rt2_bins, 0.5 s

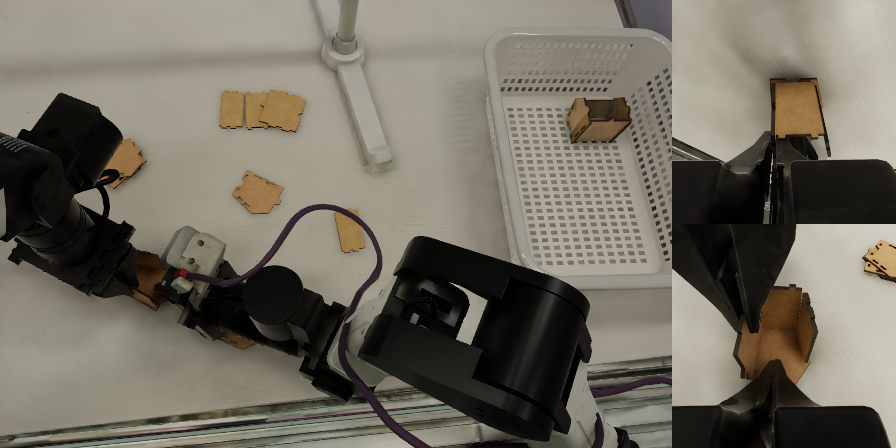R 212 145 20, 36 91 -21, 93 -37 0, 0. L 210 182 53, 0 0 -100, 88 -47 0, 3. Camera 21 5 719, 37 -9 -93, -2 -100 9

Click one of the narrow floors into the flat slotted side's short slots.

0 128 128 128 129 129 129 255 128 129 128 128 128 128 255
